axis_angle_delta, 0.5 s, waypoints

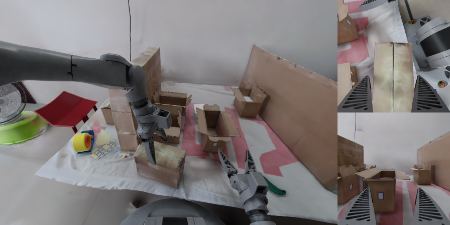R 435 -278 133, 100 -3 0, -3 -100 0, 119. L 414 64 169, -9 -24 -97, -94 34 0, 119. Base. Camera 45 26 669, 79 0 -62, 1 -100 1

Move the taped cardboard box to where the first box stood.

right rotation: -0.80 0.45 0.40 0.1; gripper: 12.0
left position: -0.1 0.1 -3.6; rotation: -0.34 0.93 -0.16 0.1; gripper: 12.0
base: 0.0 0.0 0.0
